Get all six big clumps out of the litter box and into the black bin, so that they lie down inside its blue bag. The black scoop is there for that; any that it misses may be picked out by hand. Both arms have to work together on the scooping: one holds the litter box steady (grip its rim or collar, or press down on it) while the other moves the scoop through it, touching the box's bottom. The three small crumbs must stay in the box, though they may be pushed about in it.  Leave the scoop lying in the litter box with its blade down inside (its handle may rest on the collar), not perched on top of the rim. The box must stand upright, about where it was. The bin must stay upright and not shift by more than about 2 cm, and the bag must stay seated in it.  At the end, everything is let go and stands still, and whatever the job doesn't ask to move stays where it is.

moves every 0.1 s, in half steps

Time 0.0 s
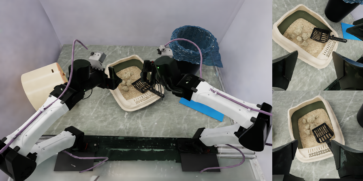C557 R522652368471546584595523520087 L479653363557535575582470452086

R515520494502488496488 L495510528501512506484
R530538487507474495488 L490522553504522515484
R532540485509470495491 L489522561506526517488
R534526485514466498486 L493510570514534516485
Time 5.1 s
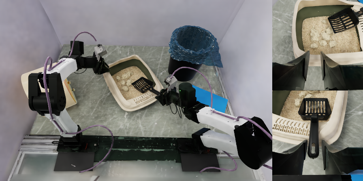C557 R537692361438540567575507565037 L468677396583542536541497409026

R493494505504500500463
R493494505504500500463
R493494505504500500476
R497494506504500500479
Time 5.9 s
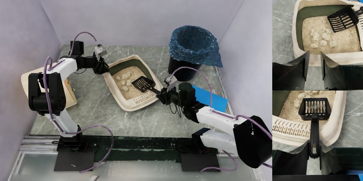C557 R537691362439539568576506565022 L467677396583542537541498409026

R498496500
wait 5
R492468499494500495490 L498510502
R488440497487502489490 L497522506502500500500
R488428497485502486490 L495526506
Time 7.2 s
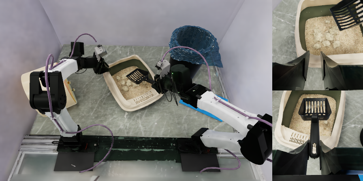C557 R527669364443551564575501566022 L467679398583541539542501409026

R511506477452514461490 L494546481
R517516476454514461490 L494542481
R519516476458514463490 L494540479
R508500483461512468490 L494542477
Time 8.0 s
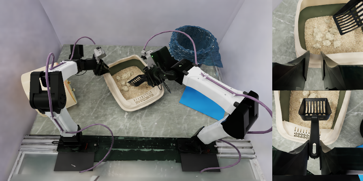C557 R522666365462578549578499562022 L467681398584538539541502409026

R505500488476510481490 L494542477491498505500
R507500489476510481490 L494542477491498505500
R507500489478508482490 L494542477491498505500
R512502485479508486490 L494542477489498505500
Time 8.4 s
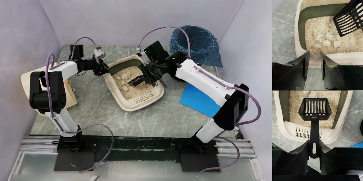C557 R520665366467583545579498562022 L467681398584537539541502409026

R518504482483508488490 L494542477489498505500
R522504480487508491490 L494542477489498505500
R520502482491508493490 L494542477489498505500
R518500486492506495490 L494542477489498505500
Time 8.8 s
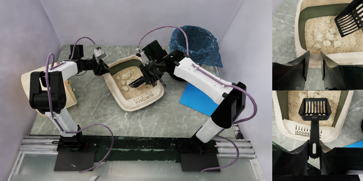C557 R520666365470586542579498561022 L467681398584537539541502409026

R515500488492506495490 L494542477489498505500
R513498489492506497490 L494542477489498505500
R511498493496504498490 L494542477487498505500
R508500497 L494542477487498505500
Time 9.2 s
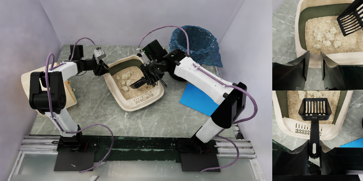C557 R522665364472587540580499559022 L467681398584537539541503409026

R506504499 L494542477487498507500
R504502500 L494542477487498507500
L494542477485498506500
L494540477485498504500
R502510502494500495490 L494544477485498504500
R502520500489500493490 L493546475485498506500
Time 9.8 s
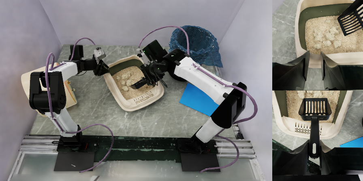C557 R522666364472587540581498559022 L467681398584537539541504409026

R500532502487500491490 L493550475485498506500
R496542502485500490490 L493552473485498506500
R498542504490496495490 L493552473485498504500
R497538508494494499490 L493550473485498504500
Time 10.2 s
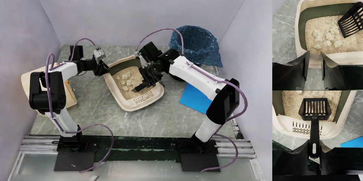C557 R522671364477591535581498559022 L467681398585536539540505409026

R501528512502488504490 L493550473483498504500
R499528514503482506490 L493550473483498506500
R496526518507478509490 L493550473481496506500
R492516519511474513490 L493550473481496506500
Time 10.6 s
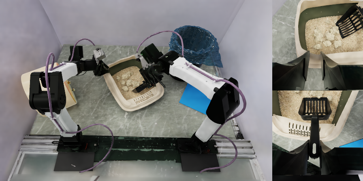C557 R523675366477591534579498561022 L467681398585536539540505409026

R490516521514476516490 L493550473481496506500
R490518519514476516490 L493550473481496506500
R477520530513476513490 L493550473481496506500
R465518543509478511490 L493550473481496506500
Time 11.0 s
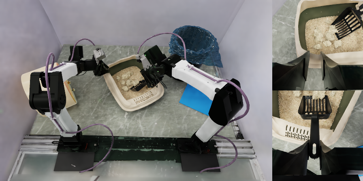C557 R523678369469588536574498567022 L467681398585536539540505409026

R454516555505480509490 L493550473481496506500
R445518566503482506490 L493550473481496506500
R444514570503486506490 L493550473481496506500
R448510569503488506490 L493550473481496506500
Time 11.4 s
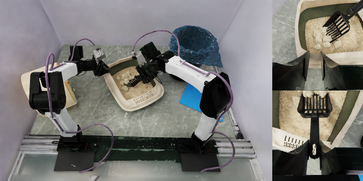C557 R517680377467587536571498570022 L467681398585536539540505409026

R455508564503492506490 L493550473481496506500
R457508560503496506490 L493550473481496506500
R460506540501502506490 L493550473481496506500
R461504524501508506490 L493550473481496506500
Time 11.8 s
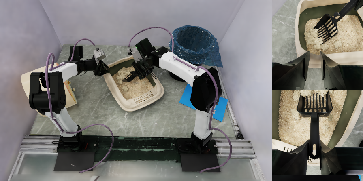C557 R511682386466587537571498570022 L467681398585536539540505409026

R465504510502514504490 L493550473481496506500
R465502506502520504490 L493550473481496506500
R459502506504522504490 L493550473481496506500
R459504508504522504490 L493550473481496506500
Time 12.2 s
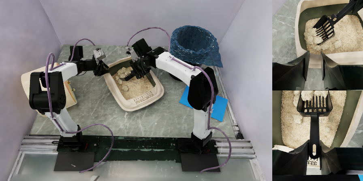C557 R509682386468586539576499565022 L467681398585536539540505409026

R457504511504524504490 L493550473481496506500
R456504517504524504490 L493550473481496506500
R452504521506524505490 L493550473481496506500
R452502521506524505490 L493550473481496506500
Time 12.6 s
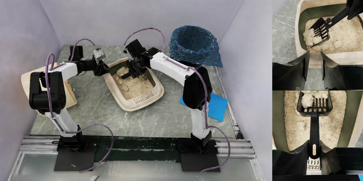C557 R502683388472586543583499555022 L467681398585536539540505409026

R464508514513520509490 L493550473481496506500
R473512507523514514490 L493550473481496506500
R490522495532508520490 L493550473481496506500
R499520488542504525490 L493550473481496506500
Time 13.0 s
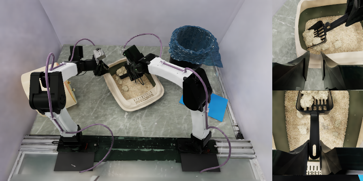C557 R500688387473583548587499550022 L467681398585536539540505409026

R501516492549502529490 L493550473481496506500
R498508498553502532490 L493550473481496506500
R494504503555502532490 L493550473481496506500
R489496507557500534490 L493550473481496506500
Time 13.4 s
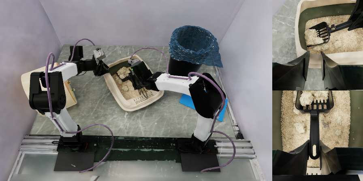C557 R504697381465569564587500549022 L467681398585536539540505409026

R489492507557500534490 L493550473481496506500
R489486505559500534490 L493550473481496506500
R492466501555498532490 L493550473481496506500
R492448497553498530490 L493550473481496506500
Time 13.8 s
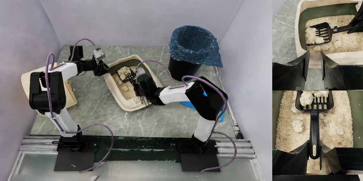C557 R505702379458551576588500548022 L467681398585536539540505409026

R500420484542498523490 L493550473481496506500
R512408465531498515490 L493550473481496506500
R514412463521498510490 L493550473481496506500
R517396474517498510490 L493550475481496506500
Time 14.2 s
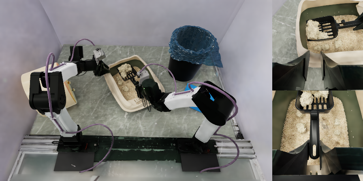C557 R507694375456540580588500548022 L467681398585535539540505408025

R522388486513500507490 L493550475481496506500
R533404489506502501490 L493548475481496506500
R527432495 L493548475481496506500
R522436500 L492548477481496506500
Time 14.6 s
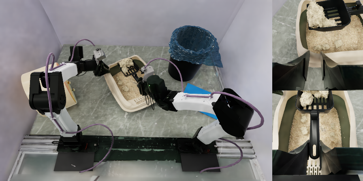C557 R510682372455537581588501548022 L467681398585535539539506408025

R517440506502504498490 L492548477481496506500
R519438506 L492548477479494506500
R513430507506504503490 L492548477479496506500
R511432507508504505490 L492548477479496506500
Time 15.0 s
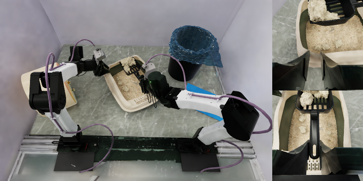C557 R513678372457541581588499547022 L467681398585535539539506408025

R509440509508504505490 L492548477479496506500
R509446509506502505490 L492548477481496506500
R509448509508502505490 L492548477481494506500
R507444509507502507490 L492548477481494506500
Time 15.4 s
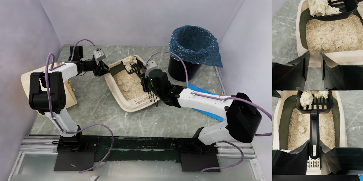C557 R515675372459543581589498546022 L467681398585535539539506408025

R503442508509502507490 L492548477479496506500
R501442510509502509490 L492548477479494506500
R499448510509502509490 L492548477479494506500
R499454510509502509490 L492548477479494506500
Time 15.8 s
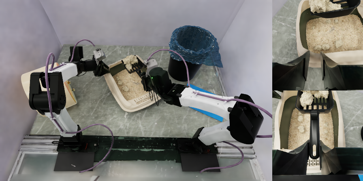C557 R515673372459543580589498546022 L467681398585535539539506408025

R499458510509502509490 L492548477479494506500
R497456512511502509490 L492548477479494506500
R497454512511502511490 L492548477479496506500
R495456512511502511490 L492548477479496506500
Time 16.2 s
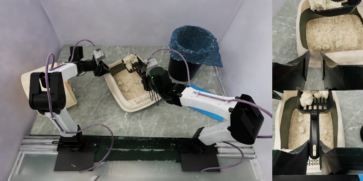C557 R516671372459543581589499545022 L467681398585535539539506408025

R497466510509502509490 L492548477479494506500
R495480508507500507490 L492548477479494506500
R495492506 L492548477479494506500
R496498504 L492548477479494506500
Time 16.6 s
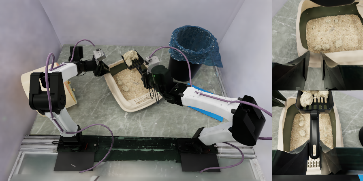C557 R515667373459538583589500545022 L467681398585535539539506408025

L492548477479494506500
R500506500 L492548477479494506500
R500508498 L492548477479494506500
R500510498 L492548477479494506500
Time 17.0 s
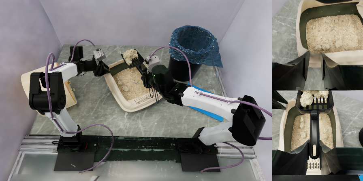C557 R515666373458537583589501545022 L467681398585535539539506408025

R500512496 L492548477479494506500
R500512498 L492548477479494506500
R500512496 L492548477479494506500
R500510498 L492548477479494506500
R500510498 L492548477479494506500
R500510496 L492548477479494506500
R500510498 L492548477479494506500
R500510498 L492548477479494506500
R500510498 L492548477479494506500
R500508498 L492548477479494506500
R500506498 L492548477479494506500
R500504498 L492548477479494506500
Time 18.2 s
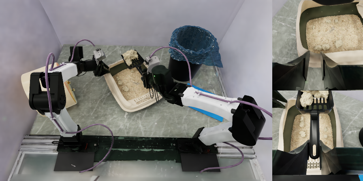C557 R515667373458537583589500545022 L467681398585535539539506408025

R500504500 L492548477479494506500
L492548477479494506500
L492548477479494506500
L492548477479494506500
L492548477479494506500
L492548477479494506500
L492548477479494506500
L492548477479494506500
L492548477479494506500
R516490502498506496490 L492548477479494506500
R530480503495510491490 L492548477479494506500
R553448512497518492490 L492548477479494506500
R570406520498526496490 L492548477479494506500
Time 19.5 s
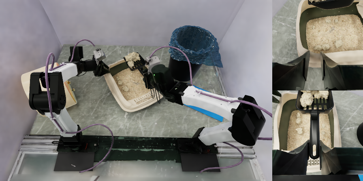C557 R519668374462543582590498543022 L467681398585535539539506408025

R584366525506532501490 L492548477479494506500
R594350524508536505490 L492548477479494506500
R603360517504538502490 L492548477479494506500
R611380512498538500490 L492548477479494506500
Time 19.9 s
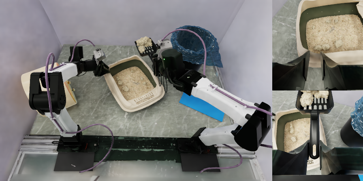C557 R528650379472539588595498531022 L467681398585535539539506408025

R618398507492540499490 L492548477479496506500
R623406501490540499490 L492548477479494506500
R627410497488542499490 L492548477479494506500
R627414495488544499490 L492548477479494506500
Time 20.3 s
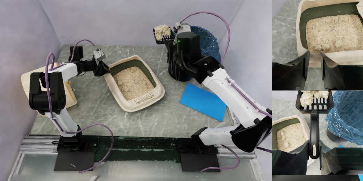C557 R545634383488541591599499513022 L467681398585535539539506408025

R617432496486542499490 L492548477479494506500
R605454495482538498490 L492548477479494506500
R593470492480534498490 L492548477479494506500
R592472490482532498490 L492548477479494506500
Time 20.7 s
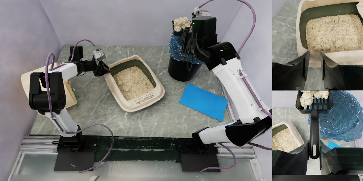C557 R563623386507545589600498493022 L467681398585535539539506408025

R594468490484532498490 L492548477479494506500
R590466489488532499490 L492548477479494506500
R562474486490524501490 L492548477479494506500
R573462496496528502490 L492548477479494506500
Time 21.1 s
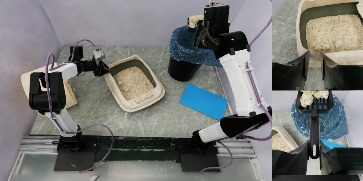C557 R575619387519550585598497480022 L467681398585535539539507408025

R594446506500534504490 L492548477479494506500
R584448507491510467490 L492548477479494506500
R555466496479480429490 L492548477479494506500
R514492481463448395490 L492548477479494506500
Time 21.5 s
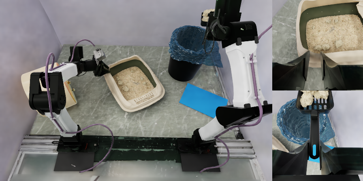C557 R586612390529548582596482476022 L467681398585535539539507408025

R498498480453434376490 L492548477479494506500
R506496485452430368490 L492548477479494506500
R514496485452430362490 L492548477479494506500
R515490488455430360490 L492548477479494506500
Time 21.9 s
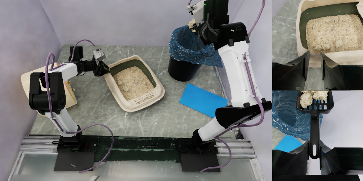C557 R585616390528552581570431520022 L467681398585535539539507408025

R516480486459428361490 L492548477479494506500
R512462485464426363490 L492548477479494506500
R512452485468424366490 L492548477479494506500
R509450487468424366490 L492548477479494506500
